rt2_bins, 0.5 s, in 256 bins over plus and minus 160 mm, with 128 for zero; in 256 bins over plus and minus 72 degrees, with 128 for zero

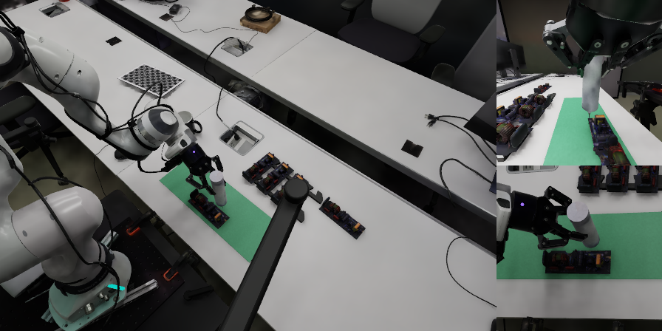R 413 -44 172, -1 -82 -57, -100 2 -1, 42. Camera 145 -435 977, 41 39 -82, 69 -73 0

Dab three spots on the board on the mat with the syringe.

0 123 124 118 128 127 128 251
